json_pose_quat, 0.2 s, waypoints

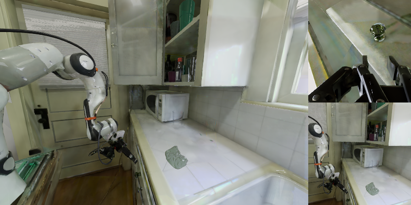R 474 10 -100, 35 -88 -32, 40 45 -80, 36. Camera 289 -475 353, 54 82 -19, 83 -55 1
{"arm": {"position": [0.474, 0.010, -0.100], "rotation": [0.268, 0.078, 0.808, -0.519], "gripper": 0.036}}

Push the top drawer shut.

{"arm": {"position": [0.482, 0.007, -0.115], "rotation": [0.240, 0.059, 0.821, -0.514]}}
